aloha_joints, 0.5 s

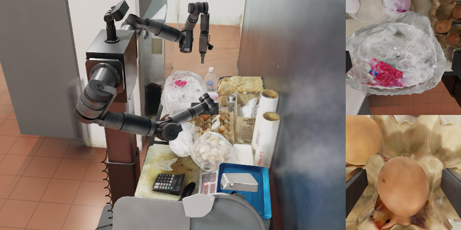R joints 150 -113 -131 -35 54 67 -55, 452 218 97, 4 63 -78, 100 1 6, 59. L joints -148 -62 126 -119 -78 134 -70, 420 401 371, 0 -2 -100, -3 -100 2, 80. Camera 449 -1623 1348, -8 82 -56, 99 10 0
[-2.579, -1.083, 2.194, -2.070, -1.358, 2.332, -1.222, 1.00, 2.620, -1.971, -2.290, -0.608, 0.942, 1.164, -0.957, 0.74]

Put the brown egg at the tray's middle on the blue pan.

[-2.579, -1.083, 2.194, -2.070, -1.358, 2.332, -1.222, 1.00, 2.622, -1.973, -2.289, -0.603, 0.944, 1.164, -0.953, 0.58]
